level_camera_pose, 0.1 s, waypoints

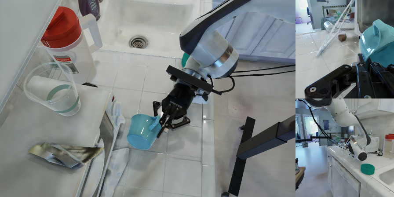R 32 538 163, -52 9 -85, -85 5 53, 5. Camera 824, 0 89 46, 100 0 0
R508635291448509415415505553005

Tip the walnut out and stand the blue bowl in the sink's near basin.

R508634290447510415415505553000
